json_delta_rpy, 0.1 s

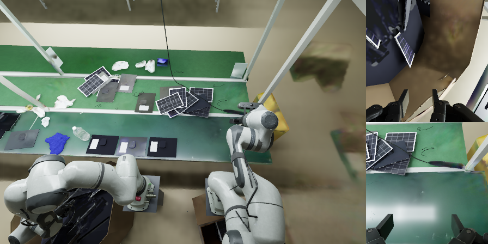R 347 -347 409, 47 -1 -88, -1 -100 0, 88. L -108 744 38, 56 -5 -83, 78 36 51, 40. Camera -132 -33 1265, 47 3 -88, 5 -100 -1

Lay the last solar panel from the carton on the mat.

{"left": {"position": {"x": -14.5, "y": 1.9, "z": -3.0}, "rotation": {"roll": 0.5, "pitch": 0.9, "yaw": 1.5}}}
